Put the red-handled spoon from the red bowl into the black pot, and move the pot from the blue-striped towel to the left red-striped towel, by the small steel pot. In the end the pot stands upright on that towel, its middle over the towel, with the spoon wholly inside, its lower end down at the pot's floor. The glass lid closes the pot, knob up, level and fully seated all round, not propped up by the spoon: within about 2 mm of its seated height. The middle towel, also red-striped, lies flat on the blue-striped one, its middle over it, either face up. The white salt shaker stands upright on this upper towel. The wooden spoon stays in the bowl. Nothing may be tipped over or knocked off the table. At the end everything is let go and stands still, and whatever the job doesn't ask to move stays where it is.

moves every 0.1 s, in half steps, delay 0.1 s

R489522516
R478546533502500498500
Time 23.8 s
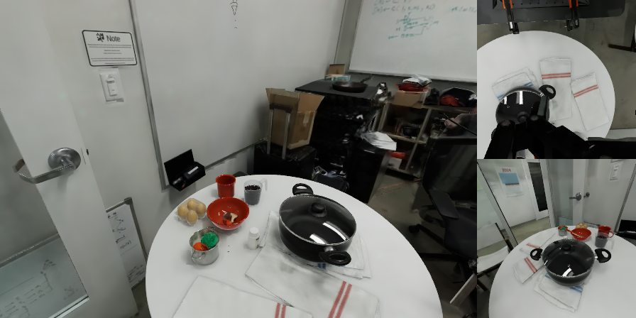C528 R611500329492598484437483424089e704442260

R469564547
R465576557505498497500
R466580563505496497500
R467580567507496495500
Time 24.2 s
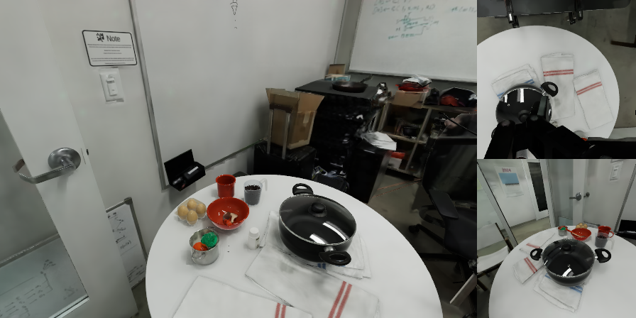C528 R606509335493599485436483425089e699439264

R476562555505496497500
R476560555505496497500
R474562556507496497500
R470568564509496497500
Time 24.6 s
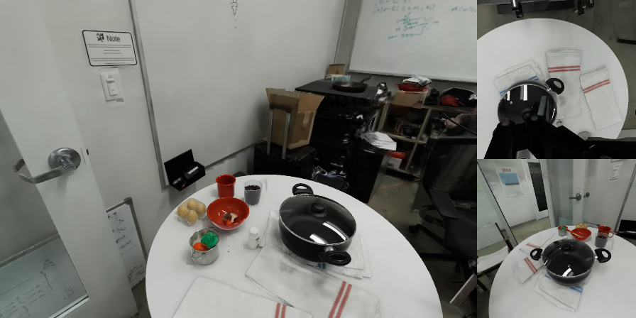C528 R601519341494599486436485424089e692435269

R476558553507496497500
R476562553507494497500
R474564556507494497500
R470568564507494497500
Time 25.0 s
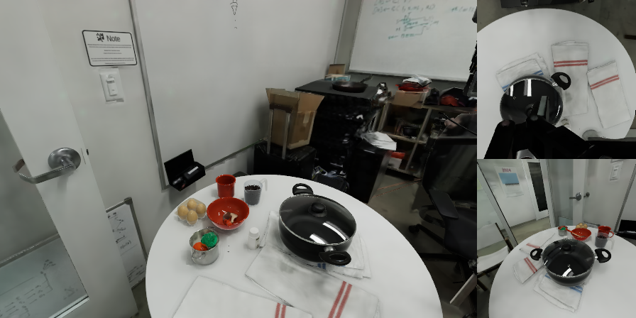C528 R597528348495599488437487424089e685432275

R476556553505496497500
R474560556505496495500
R467560561507496495500
R461564568507494495500
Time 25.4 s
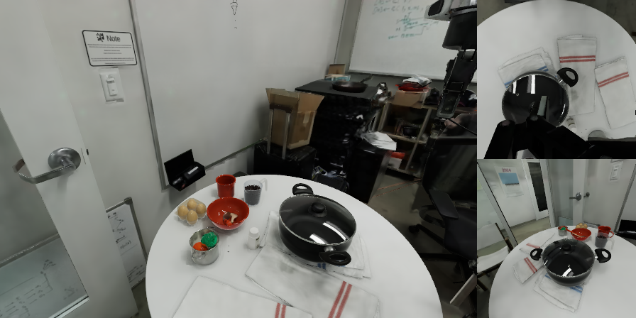C528 R594538354496599489436489424089e676431282

R467552559507494497500
R467556561505494497500
R464558563507494497500
R461564568507496497500
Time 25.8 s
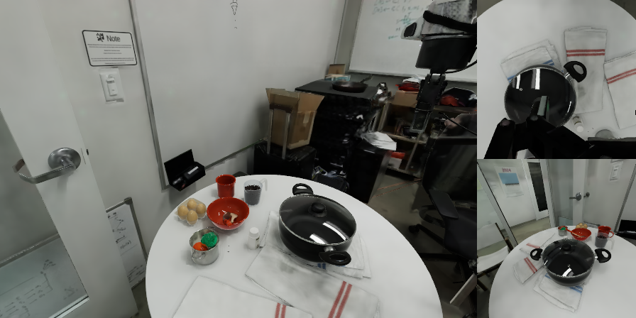C528 R590547361497600491437492423089e667430289

R465554557505496497500
R463558558505496497500
R460560562505496497500
R455566567504496499500
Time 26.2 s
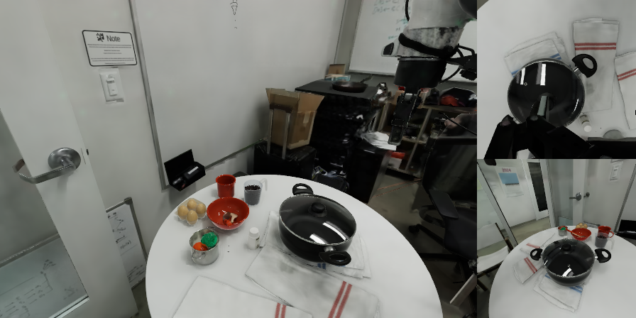C528 R586556367499600494437494422089e657432296

R461554558
R461560560502496498500
R456562561504496499500
R452568564
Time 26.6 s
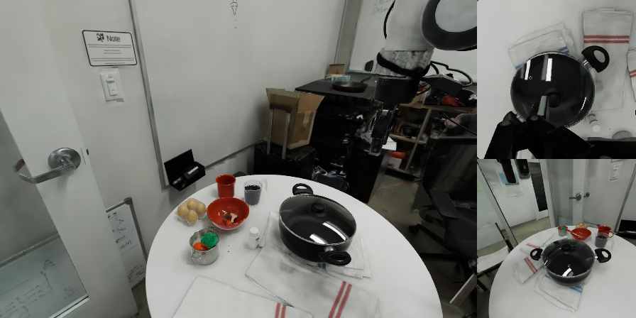C528 R582565374501600496438497421089e648435303

R457556555
R457562555
R457564557504498501500
R456570563
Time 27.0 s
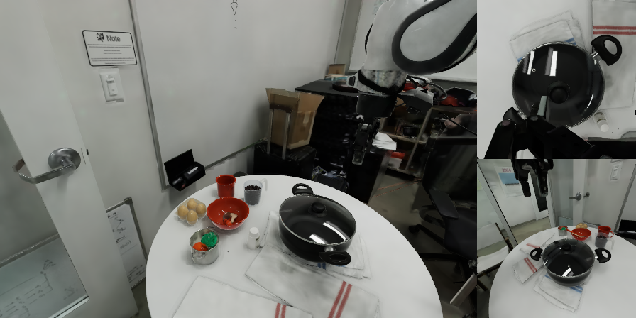C528 R578574381502600497439499421089e639440310

R462560554
R461564556502498500493
R461570558502498502493
R459572560502498502494
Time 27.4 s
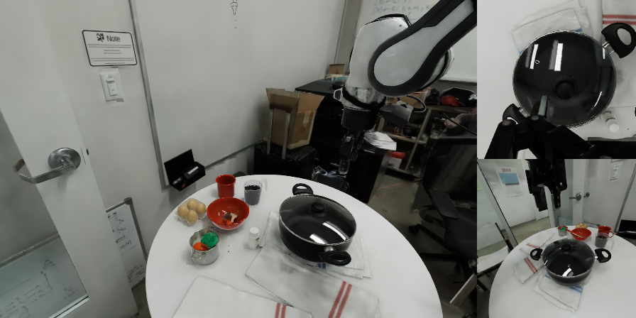C528 R574583387504600499439501421082e631446316

R464564552
R465560547499498504490
R466550541499498504490
R469542535499498504491
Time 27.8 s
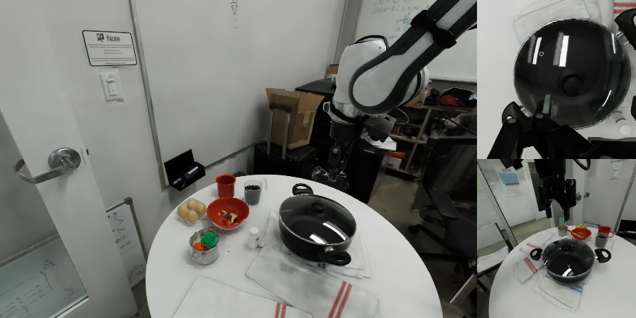C528 R571593392504600499439502421073e625453321

R472534531
R473528528
R475524524499498506500
R478520522499498506500
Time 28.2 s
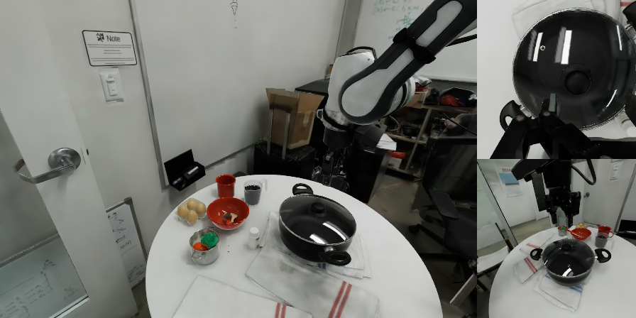C528 R569598395505600499439502421072e622457324

R480518521499500506500
R480518521499500506500
R480518519499500506500
R481512517501498506500
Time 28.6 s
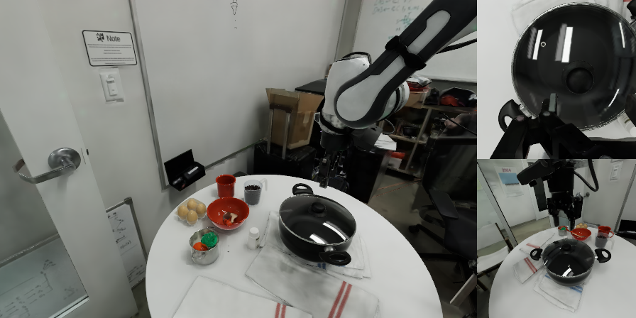C528 R568600396505600499439502421072e621459326

R483508513501498506500
R484504511
R486500510
R486498510
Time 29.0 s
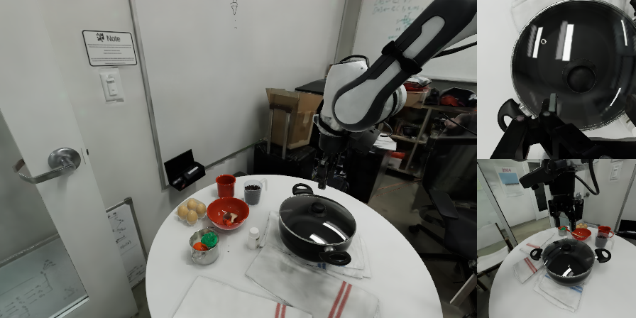C528 R568601397504600499439502421072e620460327

R486498510
R490500508
R493502505
R497502504
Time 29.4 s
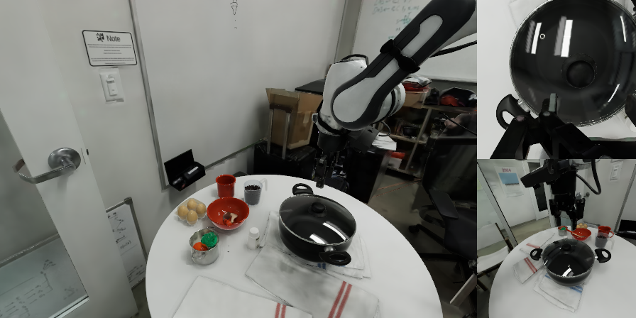C528 R566601398502600499439501420072e620461327

hold
hold
hold
hold
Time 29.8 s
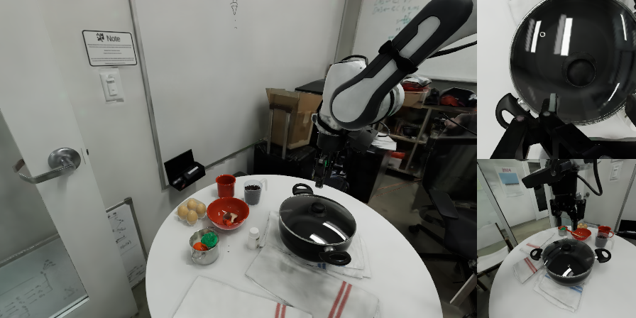C528 R566602398502600499440500420072e619463328

R500528498
R500558498
R500570498
R500584498
R498582502
R497574504
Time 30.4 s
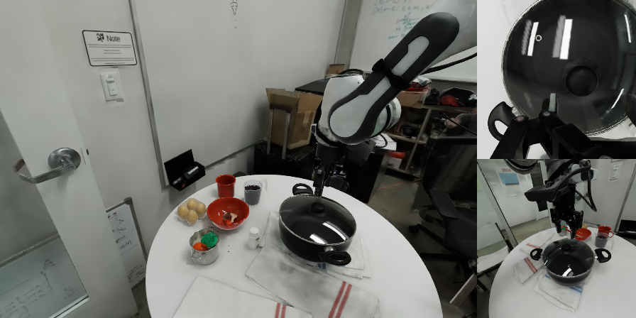C528 R566614397502600499439501420072e617468331

R495562505
R495542505
R495532505
R495526505
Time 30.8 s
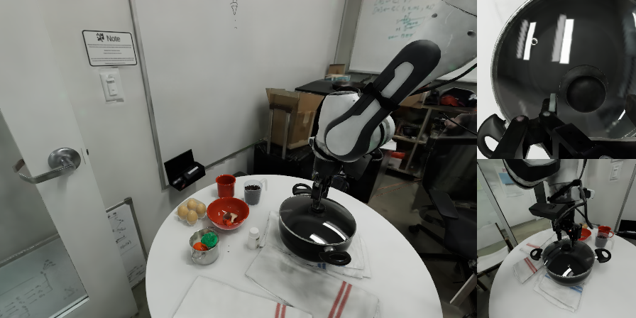C528 R566621397502600499439501420072e615473333

R497522504
R497522504
R500518502
R500518502
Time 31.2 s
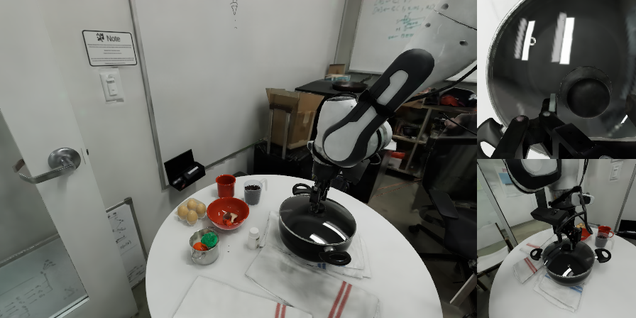C528 R566624397502600499439501420072e614475334

R500518502
R498518502
R498512502
R498508502
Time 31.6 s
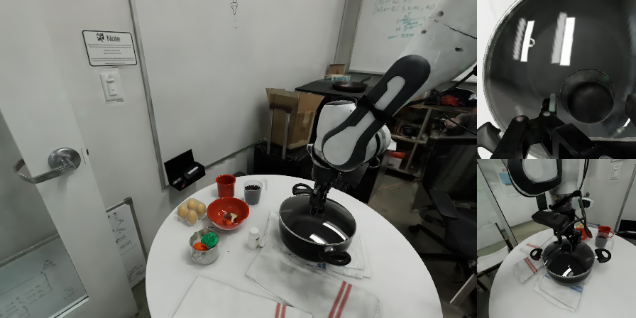C528 R566626397502600499439501420072e613477335

hold
hold
hold
hold
R500500500500500500460
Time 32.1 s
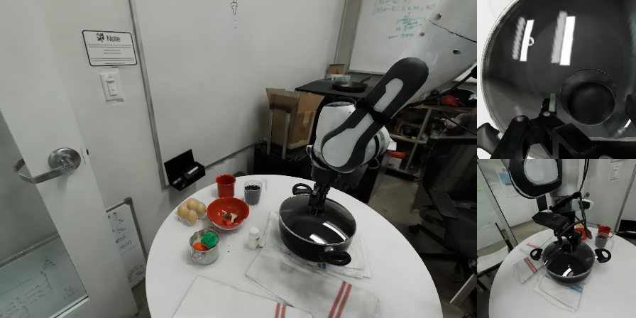C528 R566627397502600499439501420071e613478335

R500500500500500500460
R500500500500500500460
R500500500500500500460
R500500500500500500460
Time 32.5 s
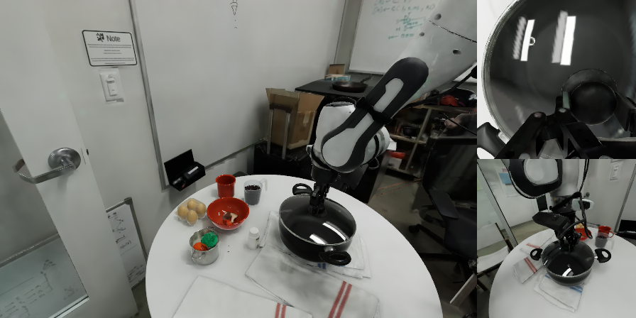C528 R566627398502600499439501420047e613478335

R500500498498500500460
R500500498498500500460
R500500498498500500460
hold
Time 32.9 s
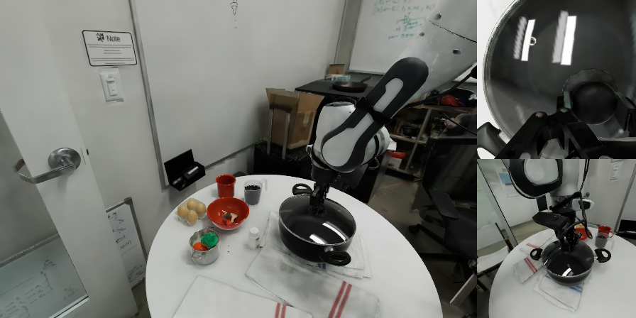C528 R566627398502600499439500420047e613477335

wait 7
R500468498
R500436498
R500426498
R500416498
R503414496
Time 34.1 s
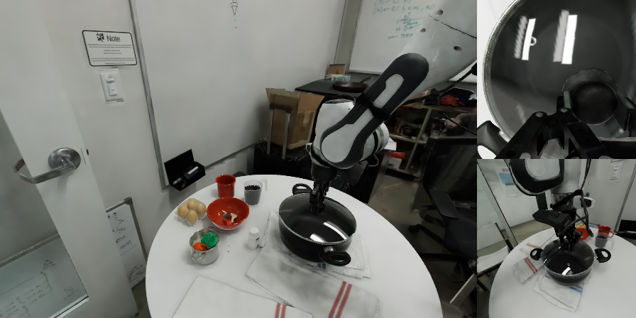C528 R565623398502600497440499420047e614476335

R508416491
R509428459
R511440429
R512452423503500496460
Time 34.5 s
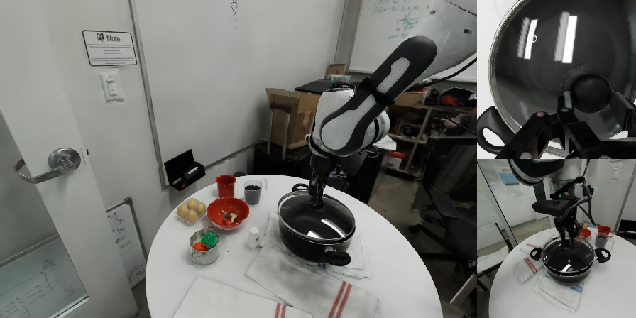C528 R563616395501600497441498420035e615470331

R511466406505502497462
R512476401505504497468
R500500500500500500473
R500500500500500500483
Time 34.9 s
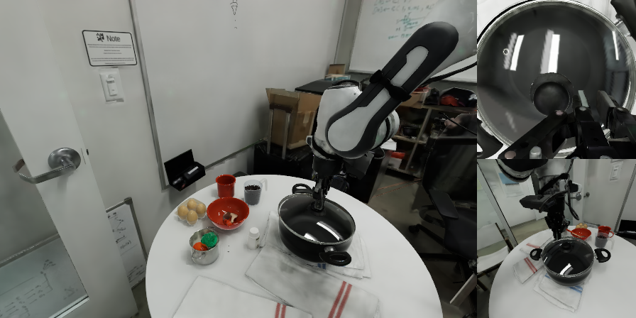C528 R562615384503600495442498418007e615467328

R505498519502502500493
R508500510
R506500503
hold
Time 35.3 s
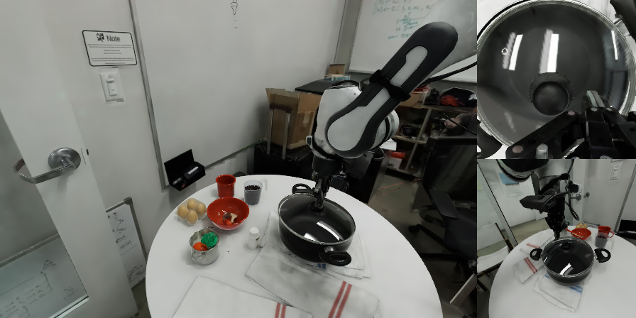C528 R562615387502600495442497419000e615467329

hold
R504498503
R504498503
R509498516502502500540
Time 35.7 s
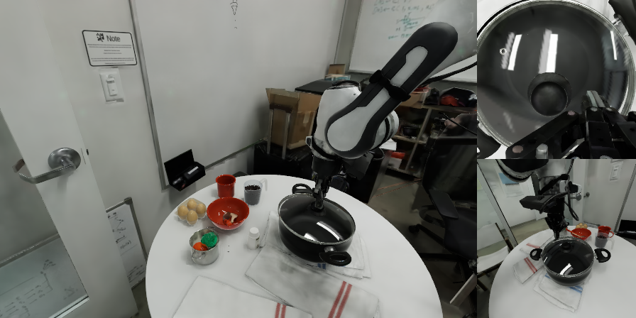C528 R562615386502600495442497419001e616467329

R513498527504502503540
R517498540505504505540
R520500546505504507540
R519502550507502507540
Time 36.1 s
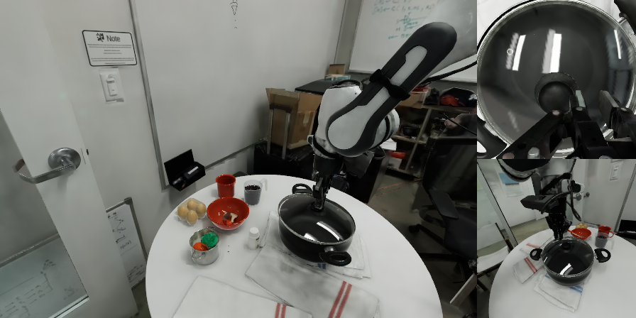C528 R564614391501600496440497420037e617467330

R515506550506502509540
R507522540506502509530
R501534529504502509520
R494536519505500507511
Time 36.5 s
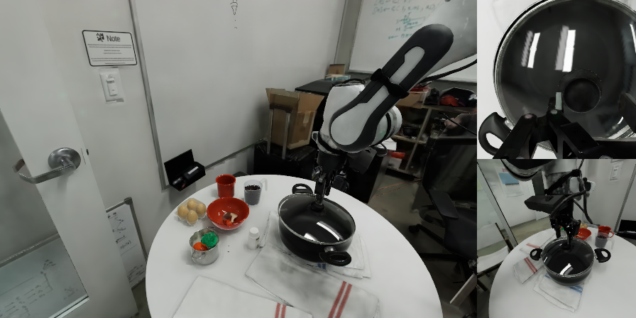C528 R567615396499600497439497421071e618468333

R490538512503500507500
R488534510503500505500
R486530508503500505500
R488526508505500505500
